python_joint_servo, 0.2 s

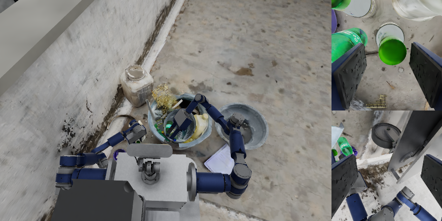R joints -20 80 11 -39 120 96 114, 362 -88 395, -56 55 -62, -81 -22 54, 67. L joints -110 -97 142 -74 -13 92 -92, 402 162 142, -2 0 -100, 64 -77 -2, 45. Camera -182 -49 1554, 53 0 -85, 3 -100 2
right.servo_j([-0.358, 1.403, 0.196, -0.673, 2.101, 1.677, 1.995])
right.gripper.move(0.067)
left.servo_j([-1.919, -1.685, 2.483, -1.286, -0.224, 1.607, -1.602])
left.gripper.move(0.045)

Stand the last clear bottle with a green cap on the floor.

right.servo_j([-0.365, 1.397, 0.193, -0.689, 2.102, 1.668, 1.998])
right.gripper.move(0.068)
left.servo_j([-1.951, -1.682, 2.475, -1.421, -0.251, 1.751, -1.632])
